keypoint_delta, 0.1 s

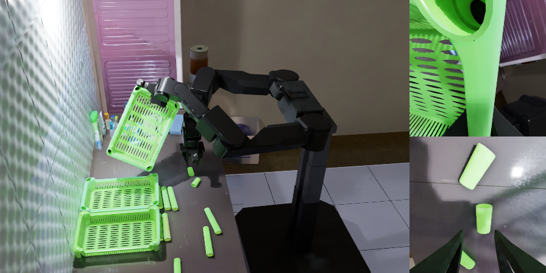R -54 1170 1499, 0 100 -3, -99 0 -16, 40. L -193 866 1545, -31 64 70, 34 -62 71, 12. Base. Camera 1223, 0 56 83, 100 0 0

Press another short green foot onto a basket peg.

R498504495506500509497501507 L498491504498507493508493510
